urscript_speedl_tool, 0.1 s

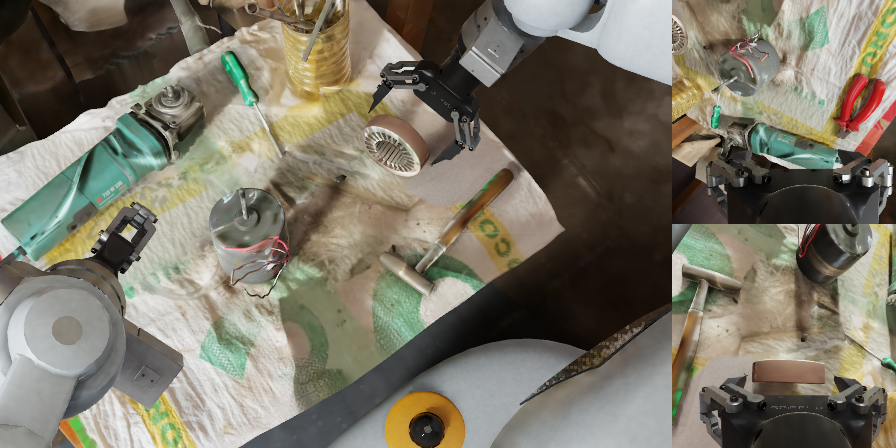R 83 903 592, -46 89 -7, -78 -36 51, 102. L -229 762 358, -14 79 60, -62 40 -68, 101. Camera 962, 0 89 46, 100 0 0

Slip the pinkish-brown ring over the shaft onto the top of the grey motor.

speedl(in_tool([0.006, -0.002, 0.047, 0.00, 0.00, 0.00]), a=5) # right
rq_move(0) # right
speedl(in_tool([0.000, 0.000, 0.000, 0.00, 0.00, 0.00]), a=5) # left
rq_move(0) # left
